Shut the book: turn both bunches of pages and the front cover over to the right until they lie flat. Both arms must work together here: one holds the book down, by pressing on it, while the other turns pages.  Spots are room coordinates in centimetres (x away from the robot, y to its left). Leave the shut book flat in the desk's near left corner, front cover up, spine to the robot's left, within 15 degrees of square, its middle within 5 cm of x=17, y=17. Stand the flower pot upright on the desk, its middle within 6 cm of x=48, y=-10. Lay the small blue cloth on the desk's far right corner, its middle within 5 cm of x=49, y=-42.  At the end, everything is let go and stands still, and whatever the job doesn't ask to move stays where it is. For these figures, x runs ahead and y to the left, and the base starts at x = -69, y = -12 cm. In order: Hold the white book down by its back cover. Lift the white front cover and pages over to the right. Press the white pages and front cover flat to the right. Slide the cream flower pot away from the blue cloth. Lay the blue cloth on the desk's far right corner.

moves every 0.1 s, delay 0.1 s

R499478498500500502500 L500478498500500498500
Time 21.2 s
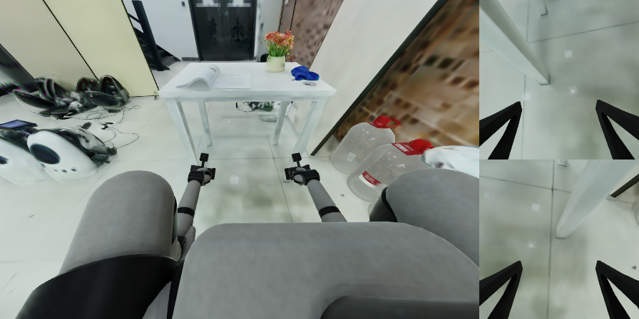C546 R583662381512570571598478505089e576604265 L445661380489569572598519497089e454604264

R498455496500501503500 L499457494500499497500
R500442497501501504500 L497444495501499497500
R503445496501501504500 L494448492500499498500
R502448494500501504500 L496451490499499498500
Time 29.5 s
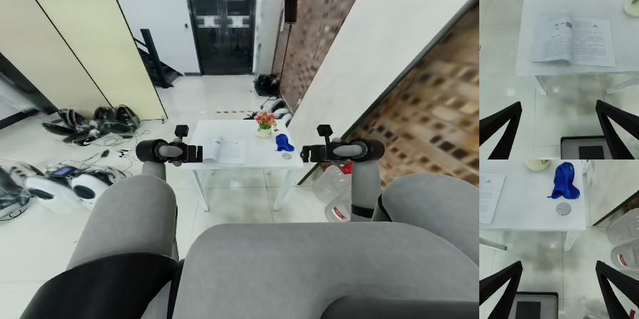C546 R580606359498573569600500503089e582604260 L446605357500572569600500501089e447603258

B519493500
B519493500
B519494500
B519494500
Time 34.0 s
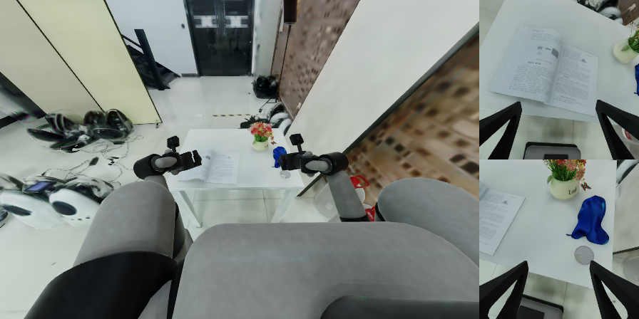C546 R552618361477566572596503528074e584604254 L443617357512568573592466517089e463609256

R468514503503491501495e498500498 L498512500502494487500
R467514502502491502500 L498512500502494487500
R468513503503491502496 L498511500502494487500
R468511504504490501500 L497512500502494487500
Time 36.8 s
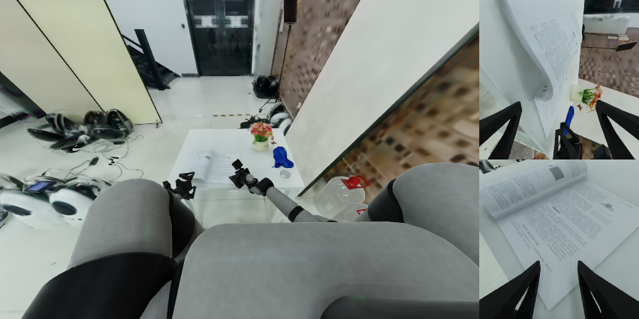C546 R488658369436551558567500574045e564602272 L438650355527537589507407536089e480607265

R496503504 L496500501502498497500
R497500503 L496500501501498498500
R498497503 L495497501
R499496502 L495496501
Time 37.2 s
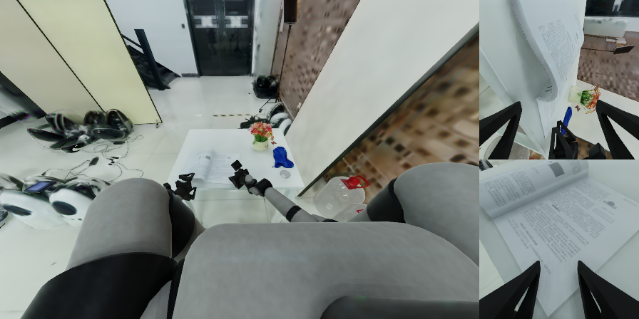C546 R487660370436551558567500574045e562602273 L438651356527536590503407536089e480607265

R499496502 L496496501
R499496502 L496496501
R499497501 L496497501
R500497501 L497498501
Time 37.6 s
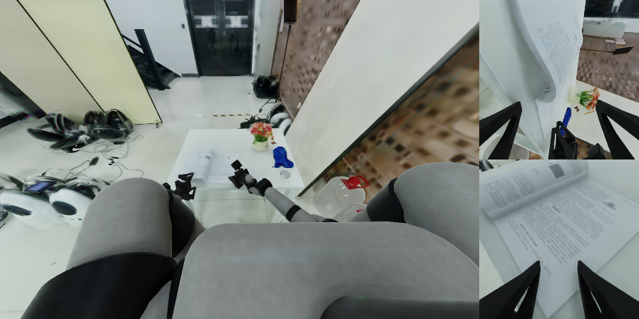C546 R487659370436550558567499574045e562602273 L437651356526535590503407536089e480607265

L498498500
L499498500
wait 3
R499505503500499501500 L500500506
R498511506 L501502512
R499511504 L502502516
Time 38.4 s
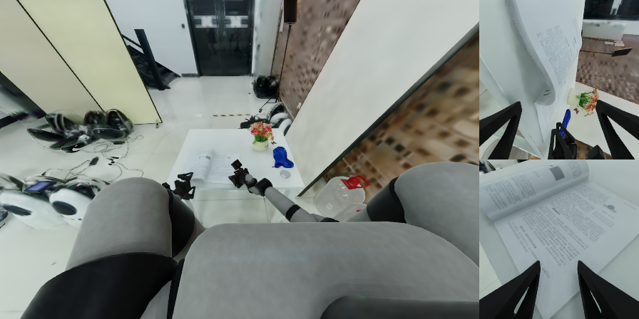C546 R488661372435550558566500575045e561602274 L436651357524535590502407535089e479606266

R497504500 L504502516
R497502500 L504501517
R498504500 L504502518
R499506499 L506501520
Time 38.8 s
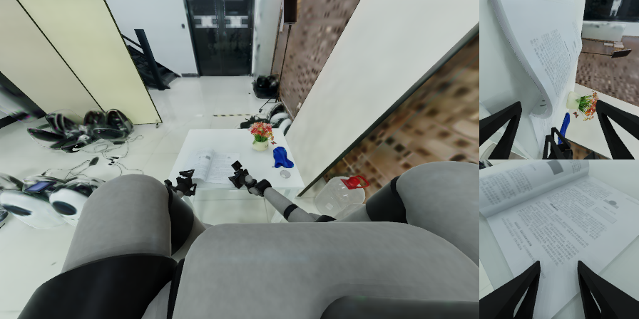C546 R487663372435550557566500575045e559602275 L437652364525535590502407535089e477605269

R499504499 L507499522
R499506499 L507498523
R500508498 L507498523
R501508497 L506494518503502503500
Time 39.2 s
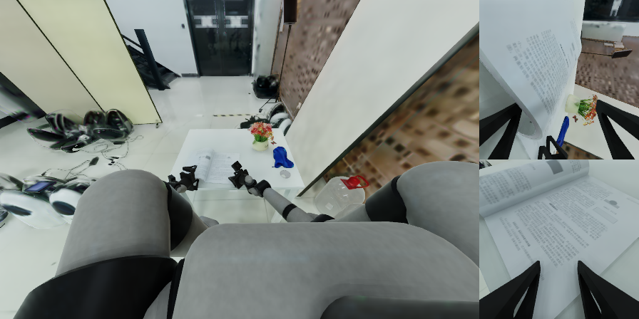C546 R486663373434548558566499575045e558601276 L438653372525535590502407535089e475604272

R502507497 L505490513505504507500
R502506497 L503487506506505512493
R501505496 L501481503508505515493
R501505496 L502479501509505517490
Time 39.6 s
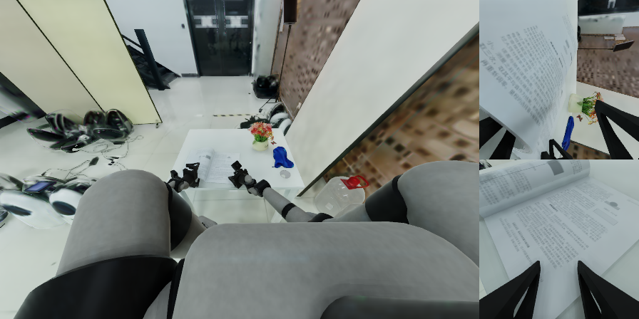C546 R486663373434548558566499575045e558601277 L440650375525533591516406529082e474605270

R502505496 L502481500509505519494
R502505497 L503484498509505520491
R502505497 L502485498509505520494
R502505497 L502485498509504520489
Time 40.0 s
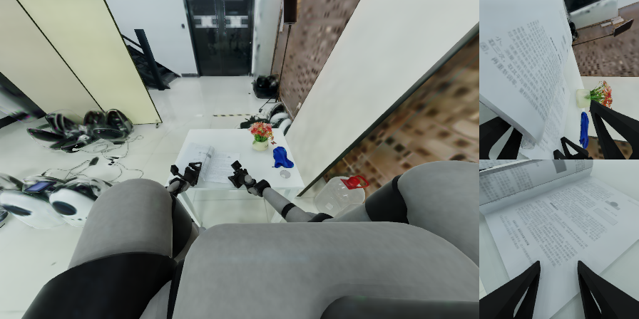C546 R486663373434548558566499575045e557601277 L443646374524530592542411518071e474609261

R502505497 L501485499509504520492
R502504497 L503485500508503520489
R502504497 L504486500508503520493
R502504498 L507487501509503520490
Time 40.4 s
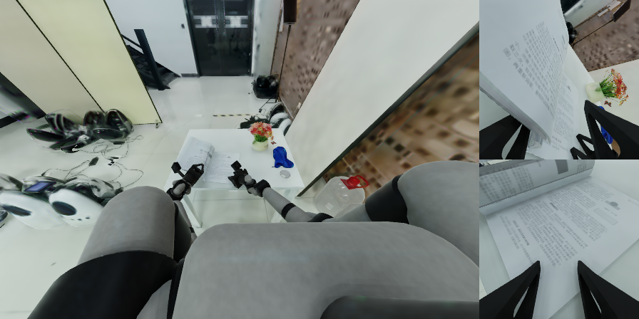C546 R486663373434548558566499575045e557601277 L444644372520528594565425509057e472611252

R502503498 L508489501508504520493
R502503498 L511491500507504520490
R501503498 L512491500507503520494
R501502498 L513492500507503520491
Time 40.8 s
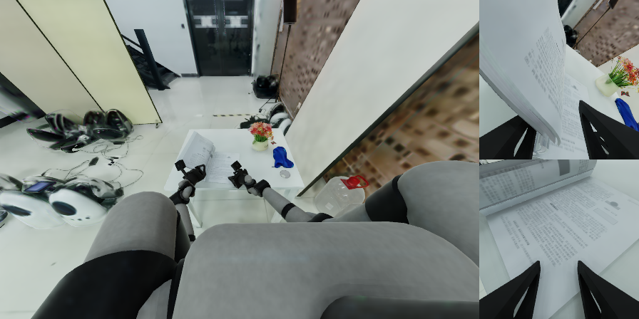C546 R486664373434548558566499575045e557601277 L447642372515525596584445501044e471612246

R501502498 L513494500506502520495
R501503498 L514496500505502520494
R501502498 L516497500505502519500
R501502498 L516499500504502519494
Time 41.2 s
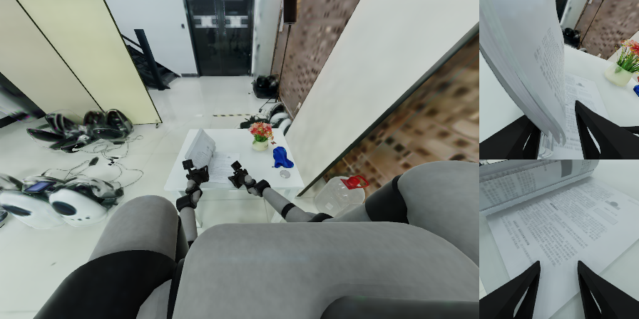C546 R486664373434548558566499575045e557601277 L451642372510522597596471496036e470612242

R501502498 L516501500504501520500
R501502498 L516504498503501520495
R501502498 L516507497501501520500
R501502498 L514507498501501518500
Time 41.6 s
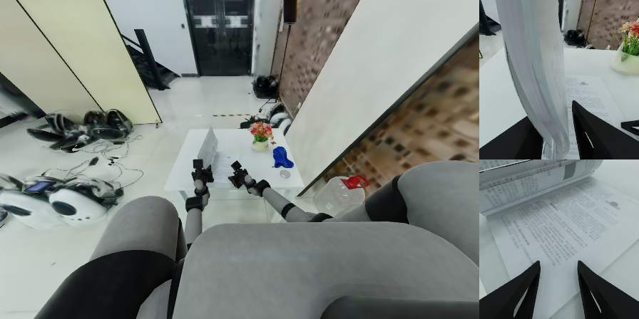C546 R486664373434548558566499575045e557601277 L456641373505519598600500495029e469612241

R501502498 L512507498501501515500
R501502498 L510507498500500513500
R501502498 L504504498500499508500
R501502498 L502502499500499507495
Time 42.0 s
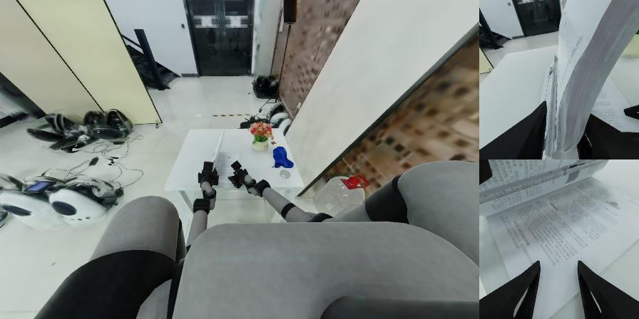C546 R486664373434548558566499575045e557601277 L461643372503519598599516494029e468612241

R501502498 L503502499500500509495
R501502498 L505504499500500510500
R501502498 L506504499500500511500
R501502498 L504503499500499507500
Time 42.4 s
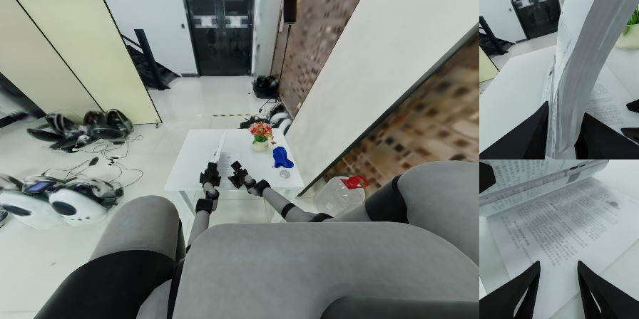C546 R486664373434548558566499575045e557601277 L463645372501519598596528494024e467612241

R501502498 L501500500500499503490
R501502498 L499498500501499501490
R501502498 L498498500501499501495
R501502498 L497499500
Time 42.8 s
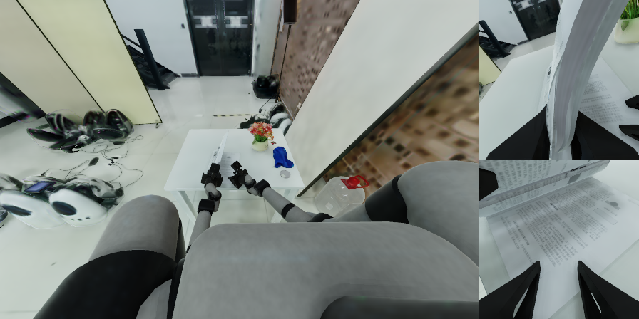C546 R486664373434548558566499575045e557601277 L464645372500519598595529494017e467612241

R501502498 L497499500
R501502498 L498499500
R501502498 L498499500500500501491
R501502498 L498499500500500500491
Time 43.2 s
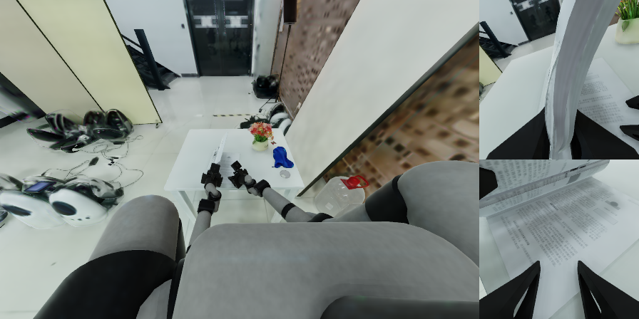C546 R486664373434548558566499575045e557601277 L464645372500519598595530494016e467612241

R501502498 L498500500500500500492
R501502498
R501502498
R501502498
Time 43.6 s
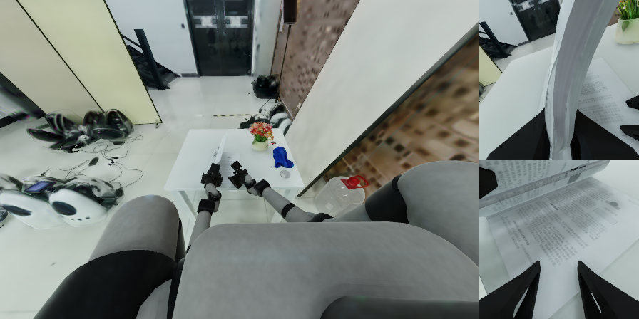C546 R486664373434548558566499575045e559601276 L464645372500518598595530494016e467612241

R501502498
R501502498
R501502498
R501502498
R501502498
R501502498
R501502498
R501502498
R501502498
R501502498
R501502498
R501502498
R502491498
R503480498
R516477499501501501500 L499497500
R527475504504502503500 L501494500
R529477505505502504500 L501494499
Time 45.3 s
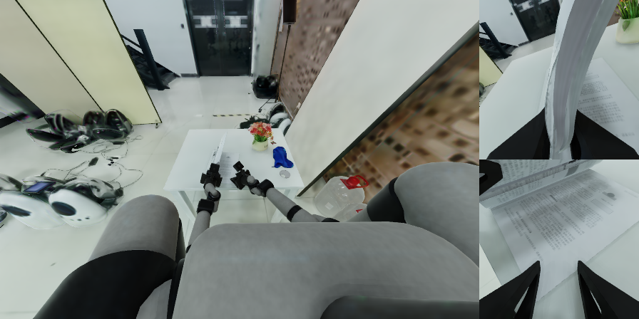C546 R493662370436551557566500575045e565602272 L463645372500519598595531495016e467612241

R529478505505502504508 L497494499
R527475505505502504508 L494494499e503500497
R528474505506502505505 L492494500e502500498
R516477506505501504500 L497494500
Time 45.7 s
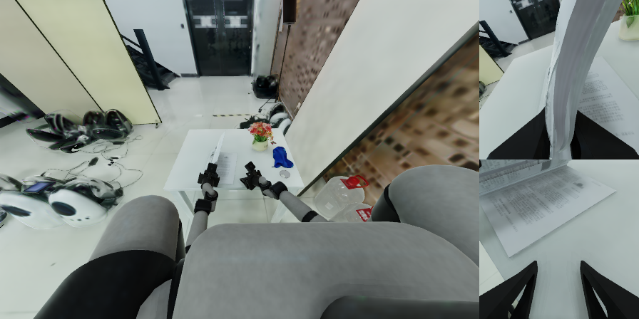C546 R508660369438549561570500571052e574603267 L458645371499520598595531495016e466612241

R515478505505500504505 L495494500501500499490
R519474505506500505505 L487494500
R529472507507501505500 L479494499501498499490
R518478506505501504500 L488494500
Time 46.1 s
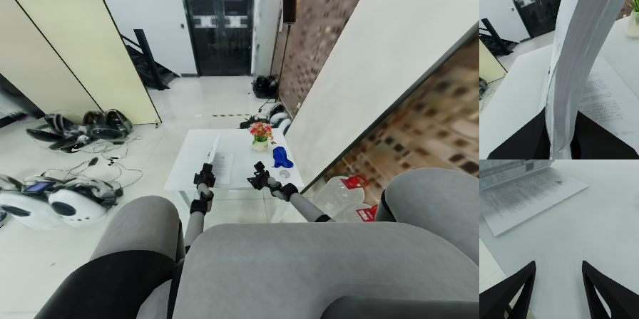C546 R520658368438547563572500570056e581602262 L451645370496521598595532497016e465612240

R513478504505500504505 L491494501
R517473504506500505505 L487493501502500499490
R529473506507502505500 L478494500
R518478506506501503500 L487494501
